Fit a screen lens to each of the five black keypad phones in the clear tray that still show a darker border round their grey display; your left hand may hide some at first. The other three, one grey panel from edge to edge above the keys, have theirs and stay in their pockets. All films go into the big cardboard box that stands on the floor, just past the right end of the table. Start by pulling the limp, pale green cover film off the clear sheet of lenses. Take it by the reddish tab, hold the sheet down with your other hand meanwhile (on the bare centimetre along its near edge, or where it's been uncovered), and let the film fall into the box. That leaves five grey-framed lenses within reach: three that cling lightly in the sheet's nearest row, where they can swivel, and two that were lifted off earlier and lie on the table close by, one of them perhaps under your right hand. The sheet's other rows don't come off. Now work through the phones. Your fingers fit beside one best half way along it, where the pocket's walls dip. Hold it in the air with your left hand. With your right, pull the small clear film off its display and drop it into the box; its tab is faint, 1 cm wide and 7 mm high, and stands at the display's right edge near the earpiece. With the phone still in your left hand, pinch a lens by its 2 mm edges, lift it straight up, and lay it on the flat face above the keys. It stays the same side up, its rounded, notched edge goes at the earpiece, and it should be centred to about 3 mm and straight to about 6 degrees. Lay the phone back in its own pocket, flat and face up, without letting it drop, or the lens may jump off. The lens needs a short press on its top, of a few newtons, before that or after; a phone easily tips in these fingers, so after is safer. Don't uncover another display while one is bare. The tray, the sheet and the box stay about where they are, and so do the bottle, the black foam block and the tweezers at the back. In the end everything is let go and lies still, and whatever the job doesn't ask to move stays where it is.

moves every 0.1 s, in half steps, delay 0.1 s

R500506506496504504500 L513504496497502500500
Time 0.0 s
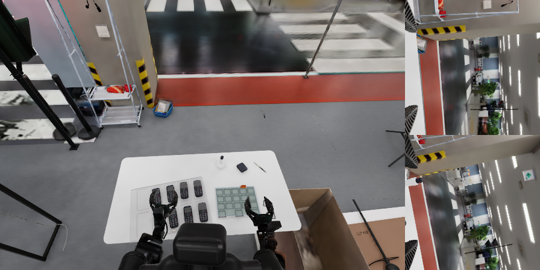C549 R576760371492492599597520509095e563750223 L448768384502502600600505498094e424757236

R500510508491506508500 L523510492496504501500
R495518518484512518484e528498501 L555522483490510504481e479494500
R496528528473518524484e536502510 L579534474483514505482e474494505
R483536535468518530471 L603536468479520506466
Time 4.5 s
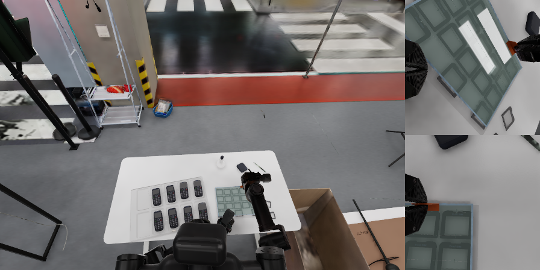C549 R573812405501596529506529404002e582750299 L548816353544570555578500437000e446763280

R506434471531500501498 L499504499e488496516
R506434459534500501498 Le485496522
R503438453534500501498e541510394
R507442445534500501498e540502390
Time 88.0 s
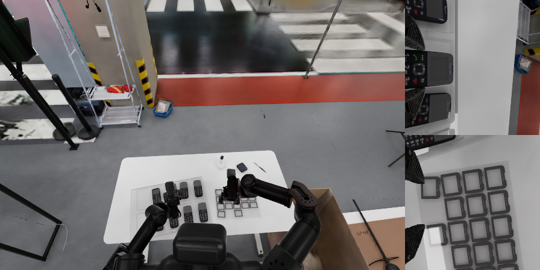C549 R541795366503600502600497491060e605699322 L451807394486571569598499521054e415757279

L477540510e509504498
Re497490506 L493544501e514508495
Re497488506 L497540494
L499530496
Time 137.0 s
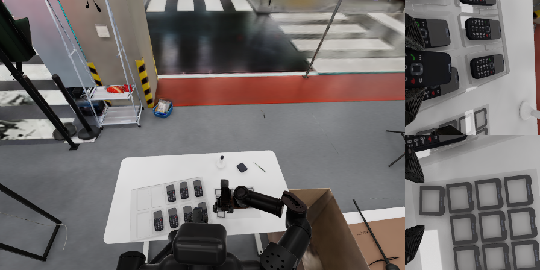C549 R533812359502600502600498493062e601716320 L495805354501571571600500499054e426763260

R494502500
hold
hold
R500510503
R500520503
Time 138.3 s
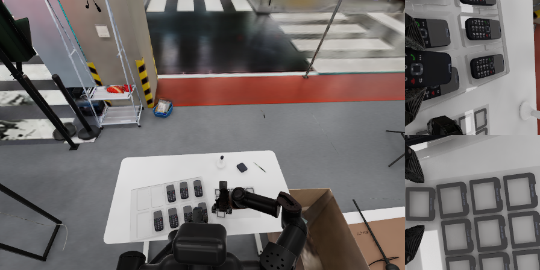C549 R532820360502600502600498492058e598719321 L495805354501571571600500499054e426763260

R500502497500500500482
R503506497499500499491
R504506496499500499492
R504506496499500499492
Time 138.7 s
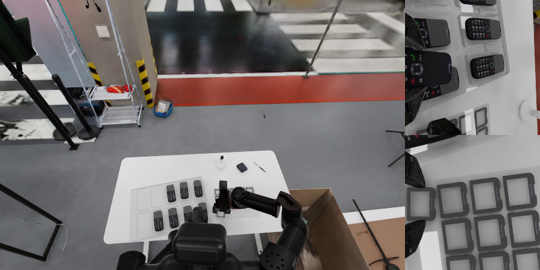C549 R531819360501600503600499492048e597719321 L495805354501571571600500499054e426763260

R504506496499500499492
R504502496
R503498497
R503488500
R501478504
R501472507
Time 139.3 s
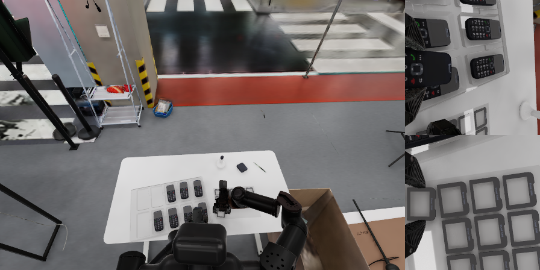C549 R532817360502600502600498492048e598718321 L495805354501571571600500499054e426763260

R500472508
R500464506
R501454504
R501466504
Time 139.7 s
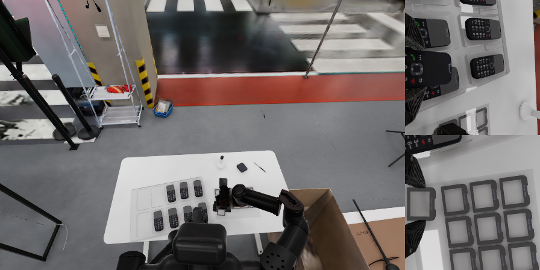C549 R532810361502600501600498492048e599715322 L495805354501571571600500499054e426763260

R498482504e504478507
R500494500e501484507
R503496503
hold
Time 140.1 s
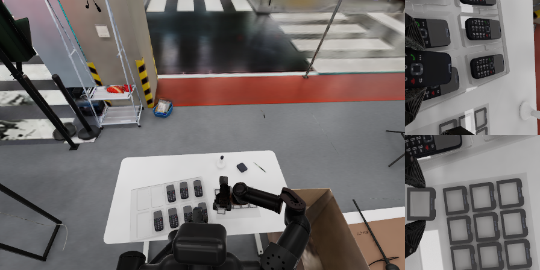C549 R532808361502600502600498493048e599713323 L495805354501571571600500499054e426763260

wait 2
R487492501
R472486499500498500490
R435470497501492504490
R411456498503488503490
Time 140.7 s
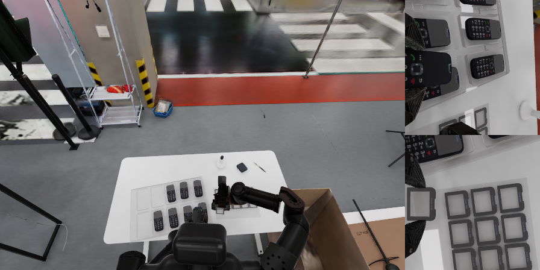C549 R526805361502600502600498494048e596713325 L495805354501571571600500499054e426763260

R401460499503490503490
R400472497503492503490
R408488497e430490537
R411498498e426488535
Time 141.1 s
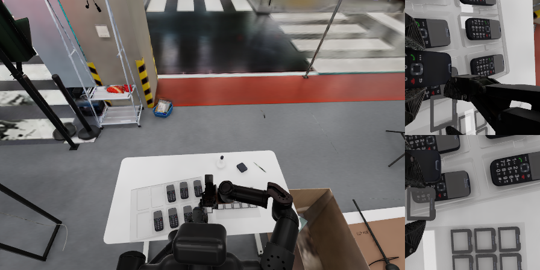C549 R506799360500600503600500500048e585713331 L495805354501571571600500499054e426763260

R436502501
R453504499
R477510499
R492514500e486486508
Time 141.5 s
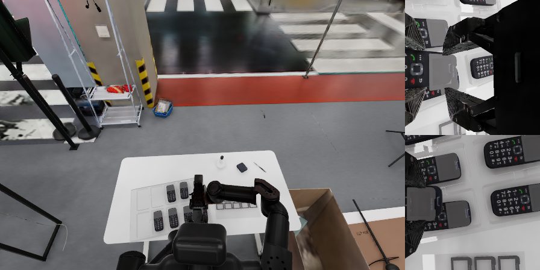C549 R496800360500600504600500500048e575712335 L495805354501571571600500499054e426763260

R500518500e491482508
R501514504
R501512501
R500508500
